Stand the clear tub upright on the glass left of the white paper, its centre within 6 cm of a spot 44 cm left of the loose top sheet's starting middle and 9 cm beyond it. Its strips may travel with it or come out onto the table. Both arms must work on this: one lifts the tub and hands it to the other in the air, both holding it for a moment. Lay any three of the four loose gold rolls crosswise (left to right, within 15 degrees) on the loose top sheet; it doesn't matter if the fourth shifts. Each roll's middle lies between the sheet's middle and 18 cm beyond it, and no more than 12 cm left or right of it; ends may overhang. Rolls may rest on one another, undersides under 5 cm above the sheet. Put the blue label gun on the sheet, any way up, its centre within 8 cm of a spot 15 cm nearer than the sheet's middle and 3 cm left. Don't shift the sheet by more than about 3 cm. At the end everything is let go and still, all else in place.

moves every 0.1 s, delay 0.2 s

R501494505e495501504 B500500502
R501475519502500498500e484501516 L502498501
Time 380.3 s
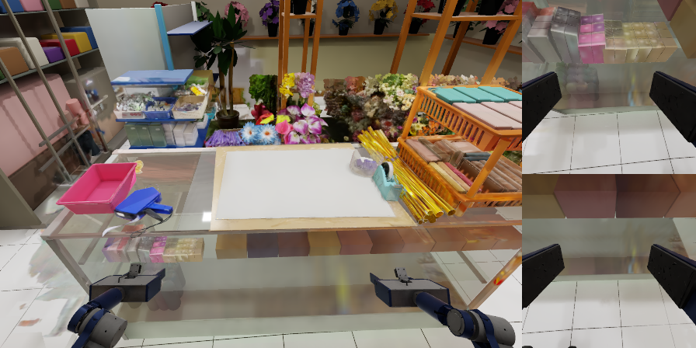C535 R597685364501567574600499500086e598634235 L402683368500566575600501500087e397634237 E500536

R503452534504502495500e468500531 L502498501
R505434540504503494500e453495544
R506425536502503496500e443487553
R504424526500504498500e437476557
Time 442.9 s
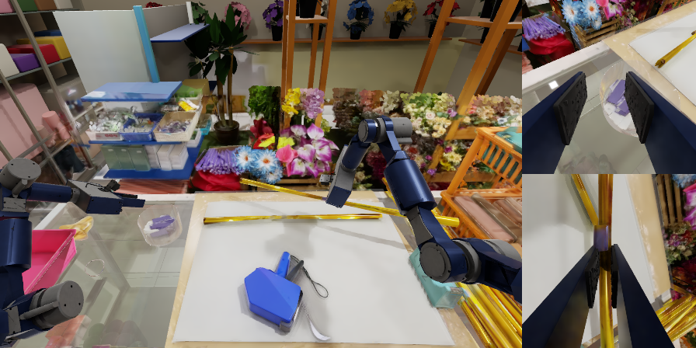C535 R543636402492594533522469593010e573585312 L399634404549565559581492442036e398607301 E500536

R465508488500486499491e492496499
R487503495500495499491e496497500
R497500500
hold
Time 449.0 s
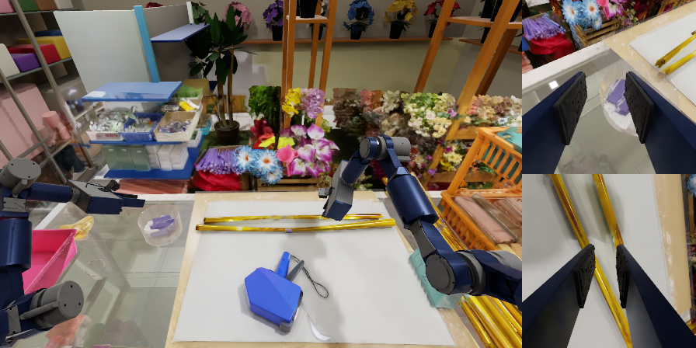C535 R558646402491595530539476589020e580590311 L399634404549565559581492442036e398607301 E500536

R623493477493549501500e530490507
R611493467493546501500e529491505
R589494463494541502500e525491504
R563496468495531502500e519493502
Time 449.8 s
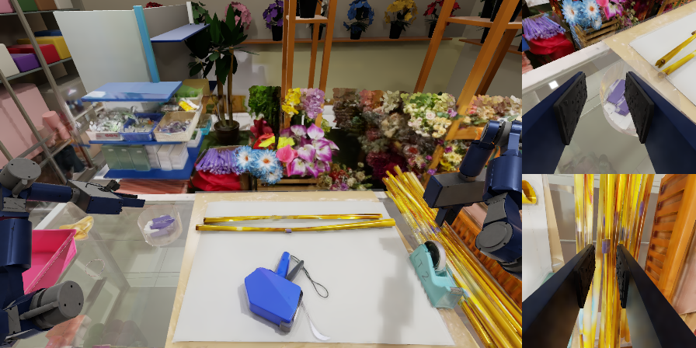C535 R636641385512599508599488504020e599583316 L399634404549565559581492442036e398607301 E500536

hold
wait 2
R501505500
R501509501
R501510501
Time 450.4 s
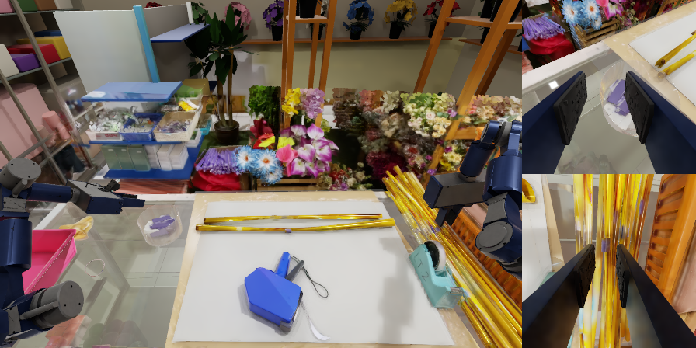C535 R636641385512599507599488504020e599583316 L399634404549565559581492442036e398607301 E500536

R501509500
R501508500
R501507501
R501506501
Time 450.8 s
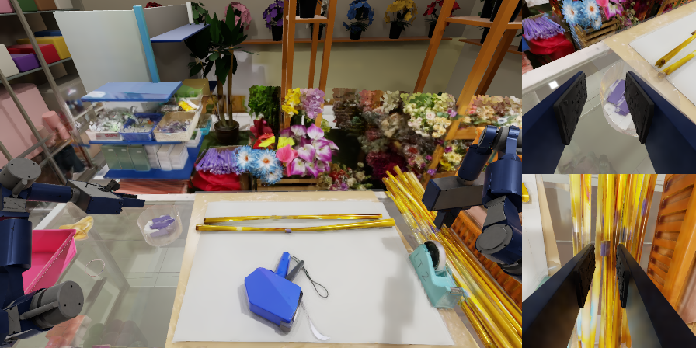C535 R636645385512599507599488504020e599584316 L399634404549565559581492442036e398607301 E500536

R501506501
R501505500
R501504500
R501504501
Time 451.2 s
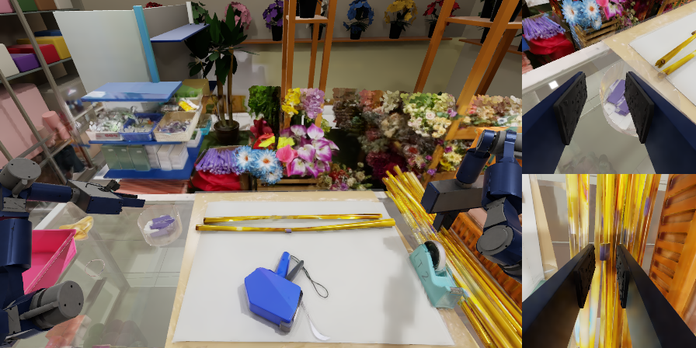C535 R636648385512599507599488504020e600585315 L399634404549565559581492442036e398607301 E500536

R501504501
R501504500
R501504500
R500504501
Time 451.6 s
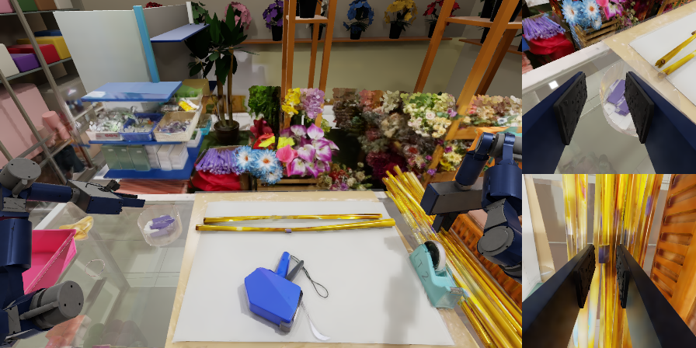C535 R637649386512599507599488504020e600585315 L399634404549565559581492442036e398607301 E500536

R501504501
R501504500
R501503500
R500504500
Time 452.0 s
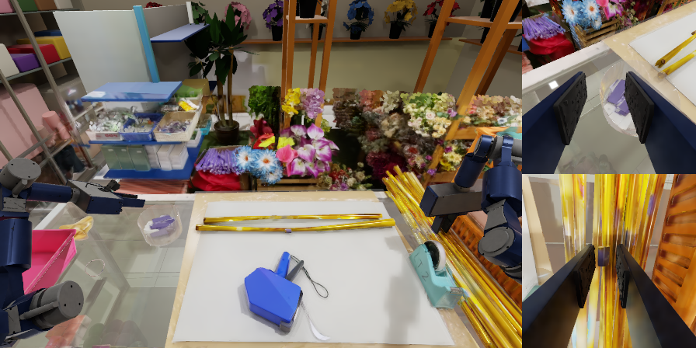C535 R637651386512599507599488504020e601585315 L399634404549565559581492442036e398607301 E500536

R500504500
R501503501
R501502500
R500500500
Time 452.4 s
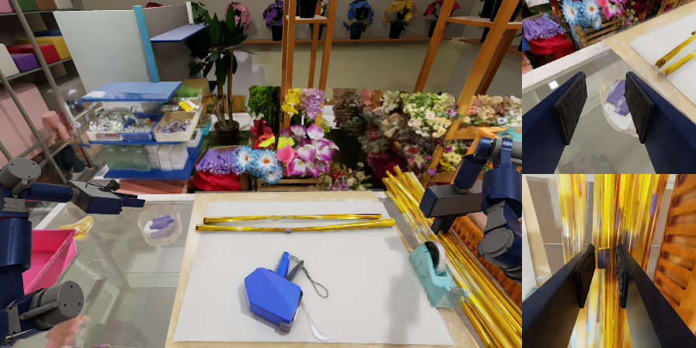C535 R637652386512599508599488504020e601586315 L399634404549565559581492442036e398607301 E500536

hold
hold
hold
hold
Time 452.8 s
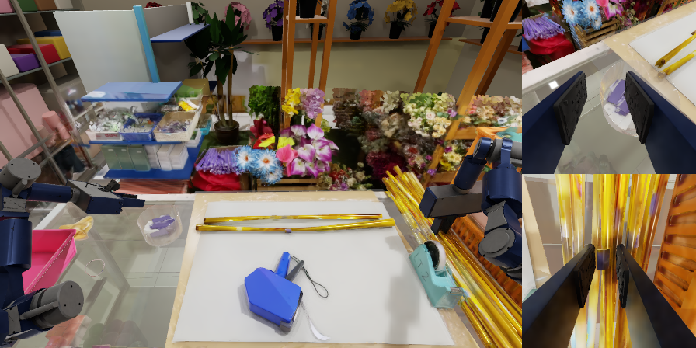C535 R637652386512599508599488504020e601586315 L399634404549565559581492442036e398607301 E500536

hold
hold
hold
R500500500500500500480
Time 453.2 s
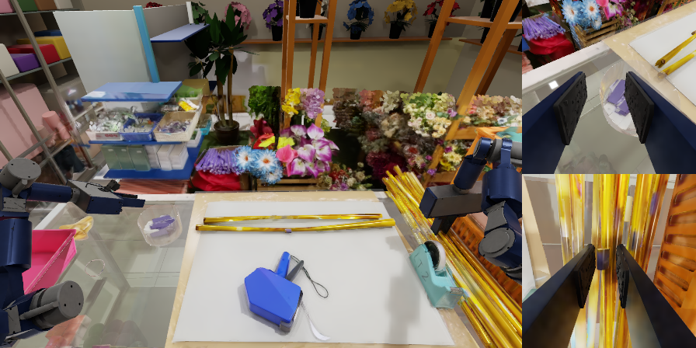C535 R637652386512599508599488504020e601586315 L399634404549565559581492442036e398607301 E500536

R500500500500500500480
R500501500500500500493
R500500500500500500494
R500500500500500500494
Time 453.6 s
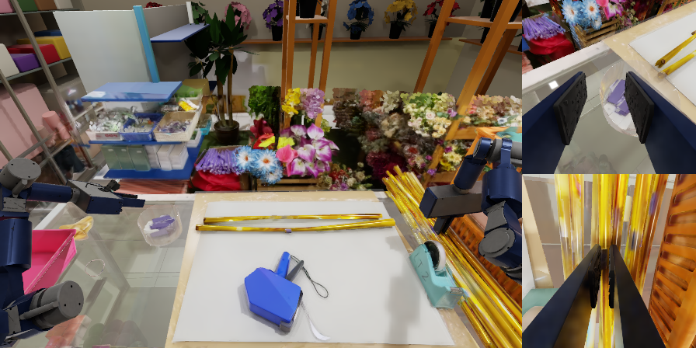C535 R637652386512599508599488503007e601586315 L399634404549565559581492442036e398607301 E500536

R499494500
R498489500
R498487500
R498486500
R498486500
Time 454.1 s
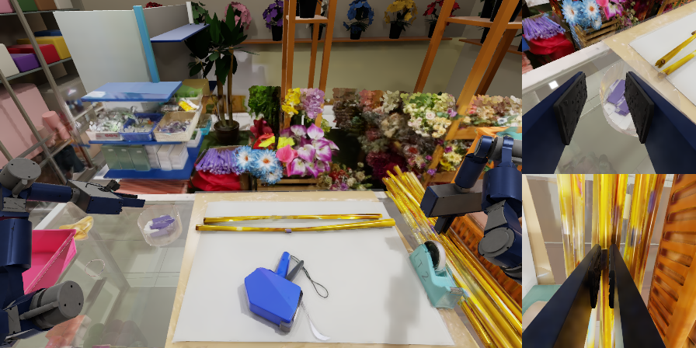C535 R637650385512599507599488503007e601585315 L399634404549565559581492442036e398607301 E500536

R498486501
R498486501
R498486500
R498487500
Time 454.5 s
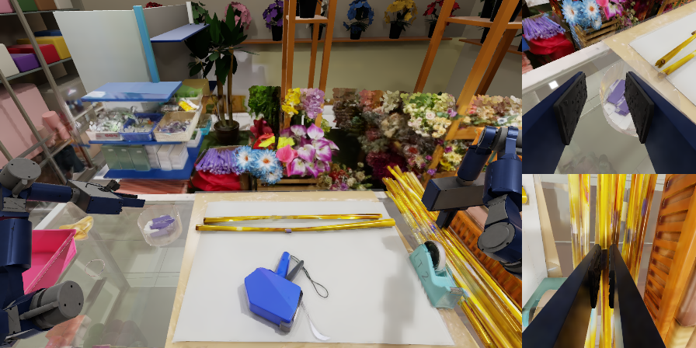C535 R636644385512599507599488503007e600583316 L399634404549565559581492442036e398607301 E500536

R497487500
R498486500
R498486501
R498486501
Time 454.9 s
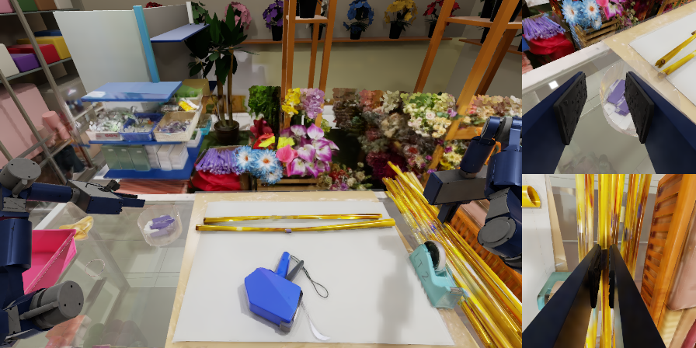C535 R635638385512599507599488503007e599580317 L399634404549565559581492442036e398607301 E500536

R498485500
R497486500
R498487500
R499492500
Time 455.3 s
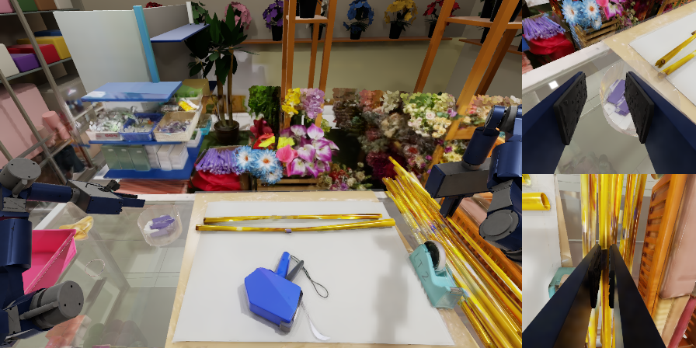C535 R634632385512599507599488503007e599577318 L399634404549565559581492442036e398607301 E500536

R500498501
R500500501
hold
hold
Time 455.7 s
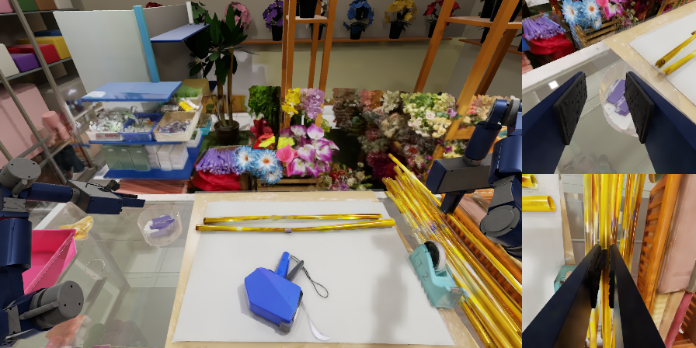C535 R634630386512599507599488504007e599576318 L399634404549565559581492442036e398607301 E500536

hold
R496500502500498500494e498501500
R484499508501492499494e495503499
R468498516502484498494e489506499
R452499521503477497494e485507498
R437499523503471496494e481509497
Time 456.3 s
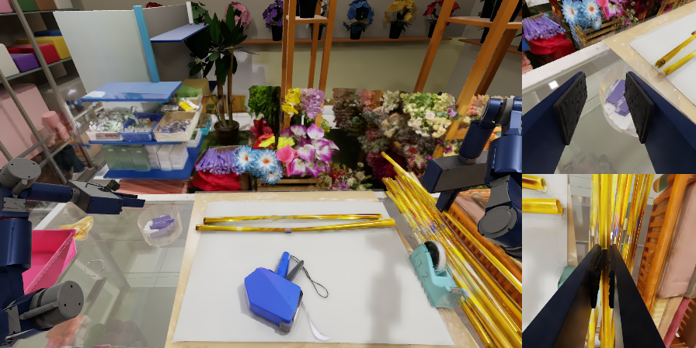C535 R627628389512599510598486516007e596577318 L399634404549565559581492442036e398607301 E500536

R423501521503466496494e478509497
R414502515503463496494e477509495
R405505508502460496494e477509494
R403507499501460496494e478508494
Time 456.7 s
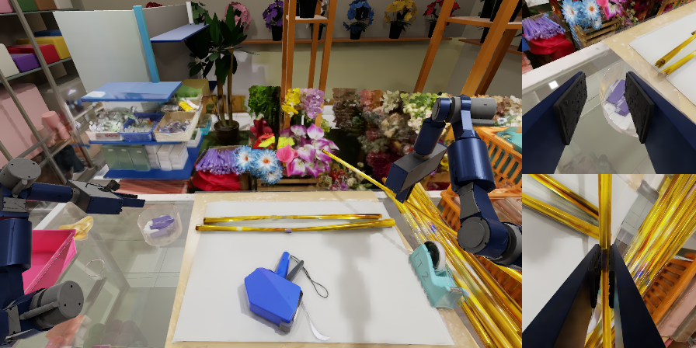C535 R601628398511597520582480554007e589579317 L399634404549565559581492442036e398607301 E500536

R403508490501461496494e478508493
R411510482501464497494e480508493
R421510477500467497494e483508493
R436509477500473498494e486505495
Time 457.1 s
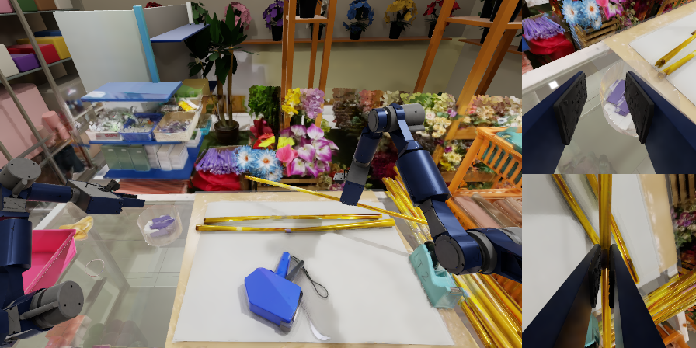C535 R555632395502596527530474592007e579583314 L399634404549565559581492442036e398607301 E500536

R453507480500480499494e490504496
R473505487500488499494e494502497
R491502495500496499494e498500499
R498501499
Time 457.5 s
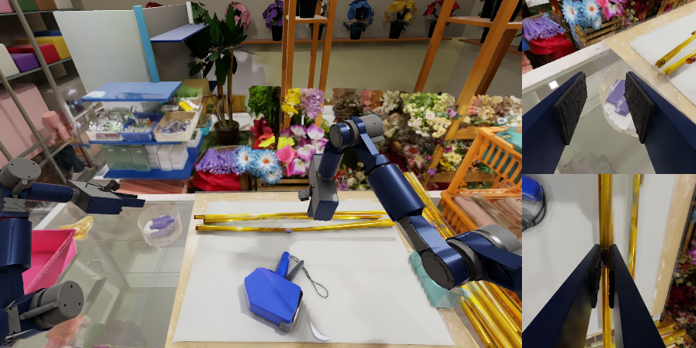C535 R534635387496596526500474597007e575585312 L399634404549565559581492442036e398607301 E500536

hold
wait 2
R500506500500500501494
R500512501
R500514501499499501494
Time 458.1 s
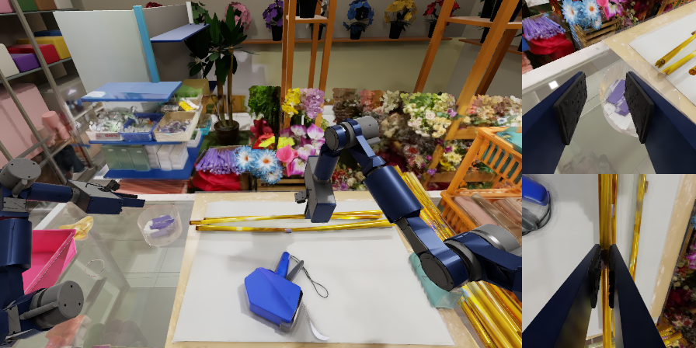C535 R533635387496596527499473596007e574586312 L399634404549565559581492442036e398607301 E500536

R500514500
R500515500500500502494
R500515500
R500514500
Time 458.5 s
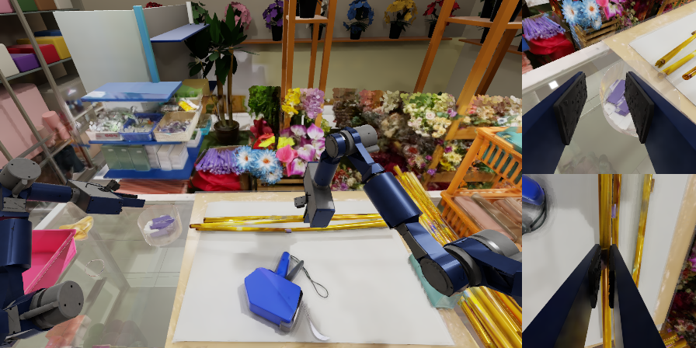C535 R533641387494596526499474597007e575588311 L399634404549565559581492442036e398607301 E500536

R500511500500499501494
R500510500
R500510500
R500509500500500501494
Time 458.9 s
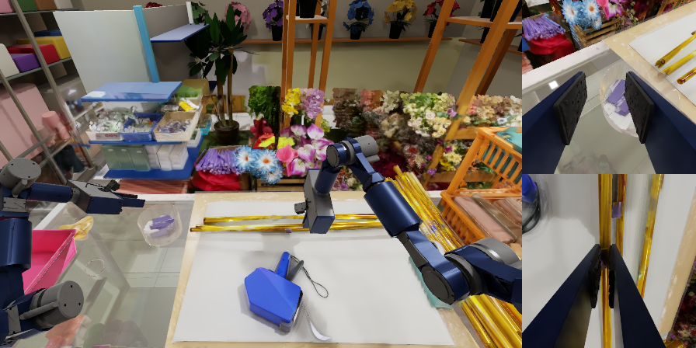C535 R533646387492596526499474596007e576592309 L399634404549565559581492442036e398607301 E500536

R500509500
R500508500
R500507501
R500506500500499501494
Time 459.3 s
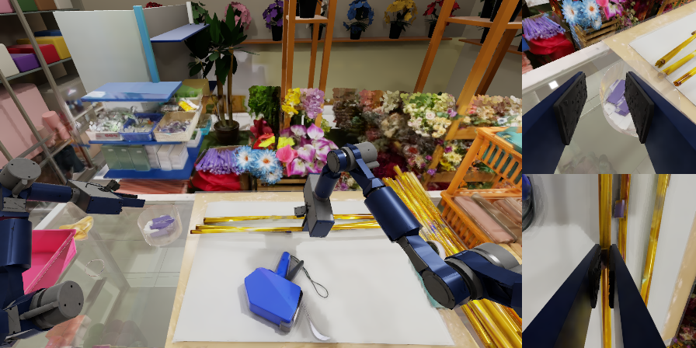C535 R533650387492596526499474596007e576593309 L399634404549565559581492442036e398607301 E500536

R500506500
R501506500
R500504500
R500504500
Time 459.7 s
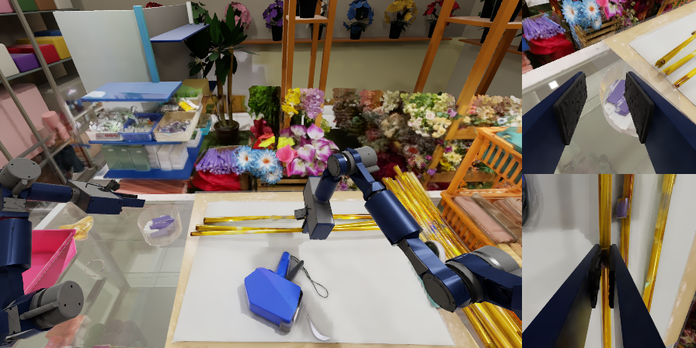C535 R533652388491596526498474596007e577594308 L399634404549565559581492442036e398607301 E500536

R500504500500500501494
R500504500
R500504500
R500504500
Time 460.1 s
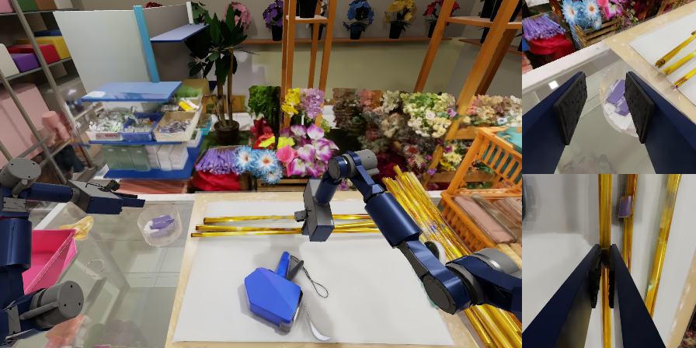C535 R533654388490596526499474596007e577595308 L399634404549565559581492442036e398607301 E500536

R500504500
R500504500
R500504500
R500504500500500501494
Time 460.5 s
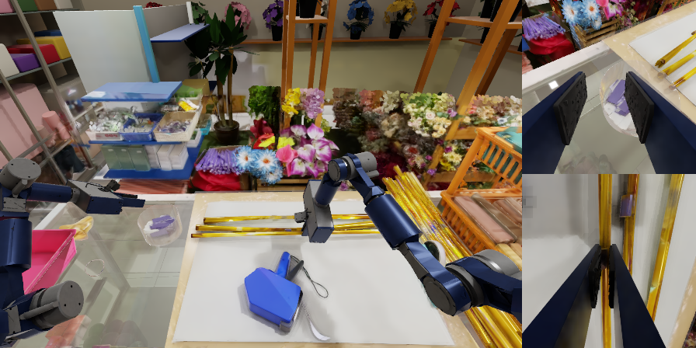C535 R533655388490596526499474596007e577596308 L399634404549565559581492442036e398607301 E500536

R500504500
R501503500
hold
hold
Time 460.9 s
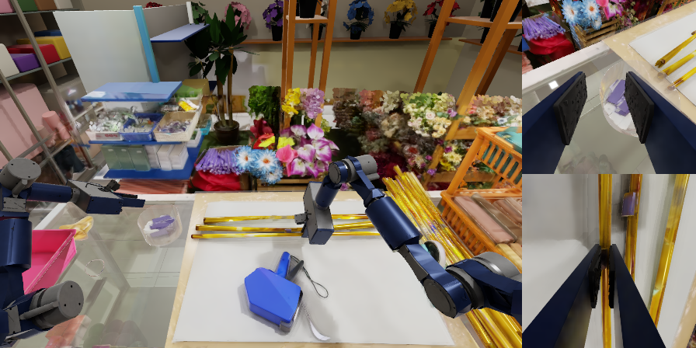C535 R533657388489596526499474596007e577597307 L399634404549565559581492442036e398607301 E500536

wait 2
R500500500500500500520
R500500500500500500520
R500500500499500500508
hold
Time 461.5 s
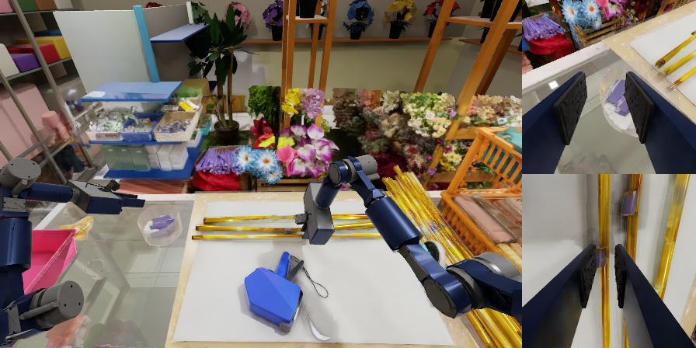C535 R533657388489596526499474596026e578597307 L399634404549565559581492442036e398607301 E500536

hold
hold
R501494498
R501489497
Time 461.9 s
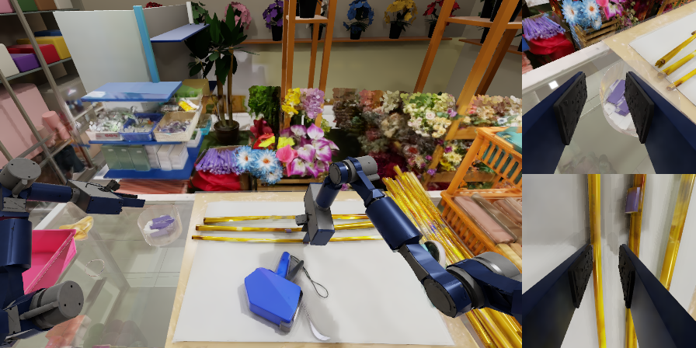C535 R534658387489596525499475597026e578597307 L399634404549565559581492442036e398607301 E500536

R501487496
R501487496
R501487496
R502487497
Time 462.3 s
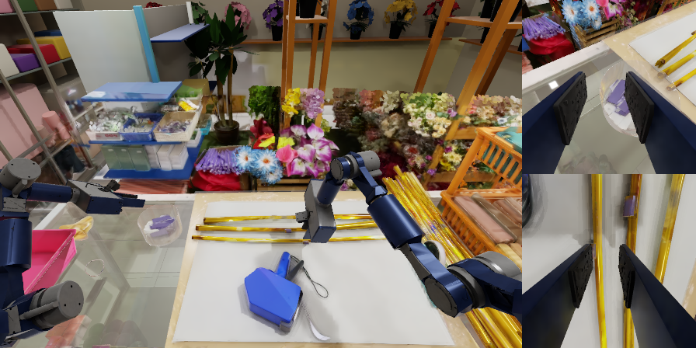C535 R534653386489596525499475597026e578596307 L399634404549565559581492442036e398607301 E500536

R502487497
R502486496
R501486496
R501487497
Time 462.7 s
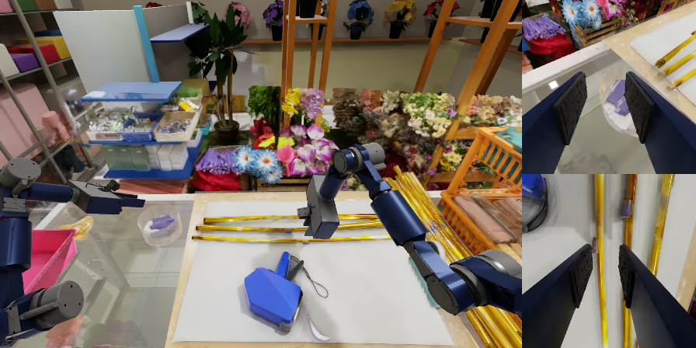C535 R534647385489596525499475597026e579596308 L399634404549565559581492442036e398607301 E500536

R501487497
R502486496
R502487497
R501487497
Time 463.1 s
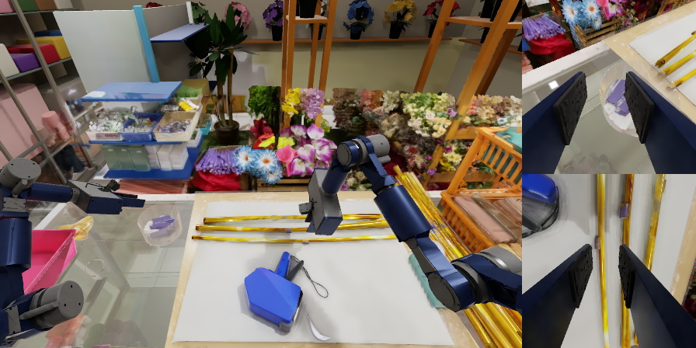C535 R535641383489596525499475597026e579595309 L399634404549565559581492442036e398607301 E500536

R501486497
R502487496
R501492498
R500498500
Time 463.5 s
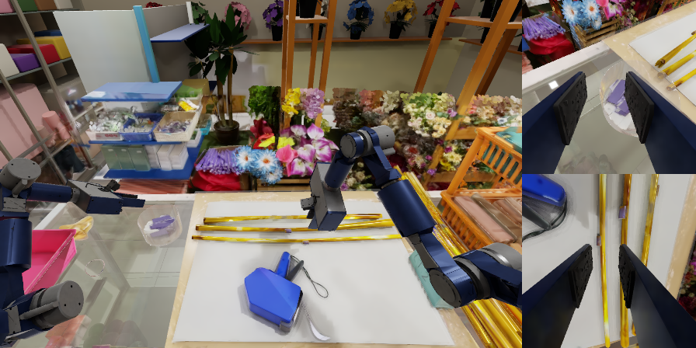C535 R535636381489596525499475597026e580593309 L399634404549565559581492442036e398607301 E500536

hold
hold
hold
hold
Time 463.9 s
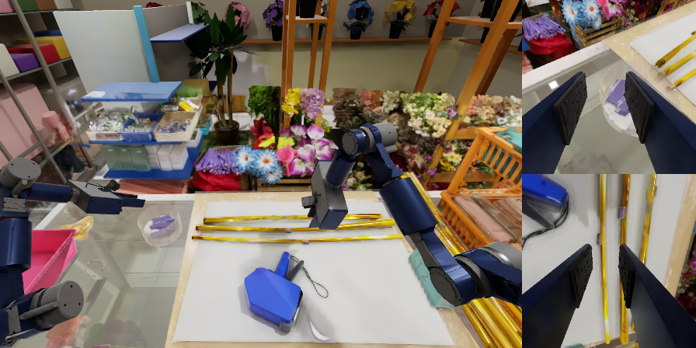C535 R536635381489596525499475597026e580593310 L399634404549565559581492442036e398607301 E500536

hold
hold
hold
hold
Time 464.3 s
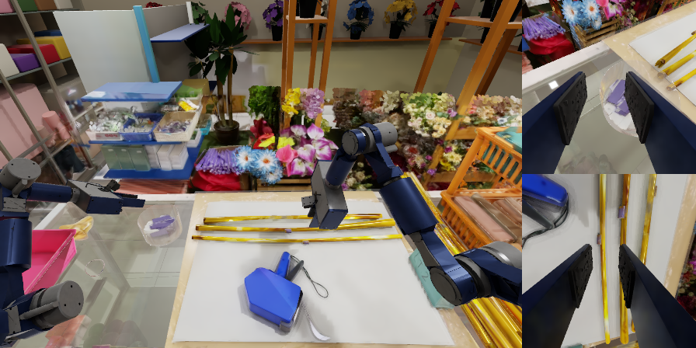C535 R536635381489596525499475597026e580593310 L399634404549565559581492442036e398607301 E500536

hold
hold
hold
hold
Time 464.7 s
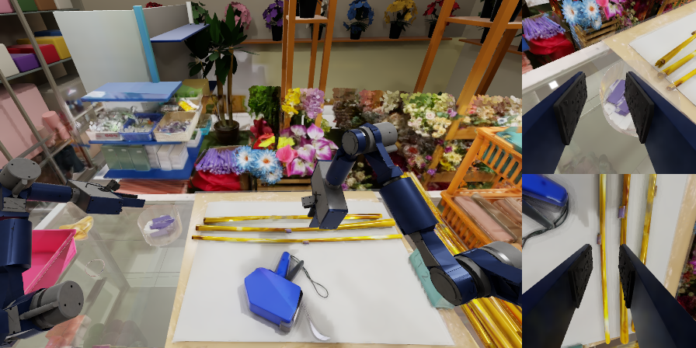C535 R536635381489596525499475597026e580593310 L399634404549565559581492442036e398607301 E500536

done
